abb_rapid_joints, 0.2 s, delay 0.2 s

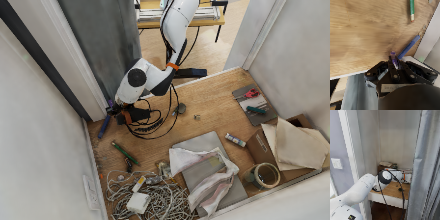R joints 10 80 -56 -58 39 123 132, 723 -334 30, -5 -39 -92, 36 -87 35, 17. Camera 1199 -128 993, -45 2 -89, 6 100 0
MoveAbsJ [10.1,80.5,-56.0,-58.2,39.0,123.3,131.8], vmax, fine, tool0;
g_MoveTo 17.2;

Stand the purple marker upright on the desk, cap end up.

MoveAbsJ [21.8,66.9,-55.3,-78.8,42.8,127.4,121.6], vmax, fine, tool0;
g_MoveTo 0.0;
